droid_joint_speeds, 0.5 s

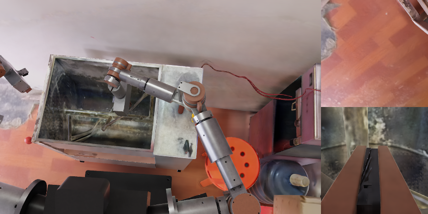R joints -2 104 -4 -43 89 91 -19, 420 -5 -38, 1 -11 -99, 100 -3 1, 0. L joints -127 -58 110 -115 -55 130 -10, 464 456 30, 0 0 -100, -68 -73 0, 72. Camera 34 -179 1265, 28 2 -96, 7 -100 0

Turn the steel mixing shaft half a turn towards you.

[0.00, -0.01, 0.00, -0.18, 0.02, 0.01, 0.15, 1.00, 0.00, 0.00, 0.00, 0.00, 0.00, 0.00, 0.00, 0.00]
